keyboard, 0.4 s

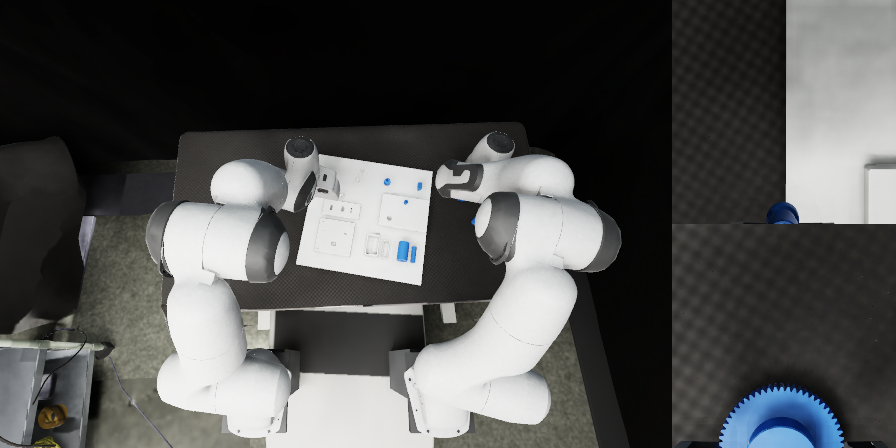R 406 1137 515, 0 100 3, 99 1 -17, 51. L -94 1111 473, -1 100 -2, 98 1 -18, 12. Camera 1173, 0 95 32, 100 0 0

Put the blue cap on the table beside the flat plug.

R> a20 r16 w2 L> a59 s1 x12
